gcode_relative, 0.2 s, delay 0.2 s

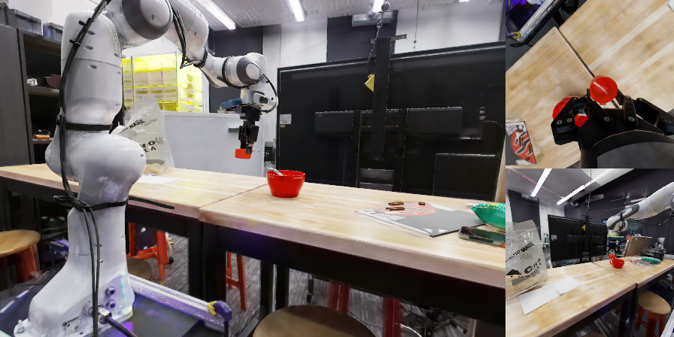R 539 -90 155, -9 8 -99, 67 74 -1, 61. Camera -394 -570 234, 89 43 -14, 44 -90 1

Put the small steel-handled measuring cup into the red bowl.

G91 G1 X0.9 Y-16.4 Z1.5 A-0.7 B-0.6 C-7.8 S21.5
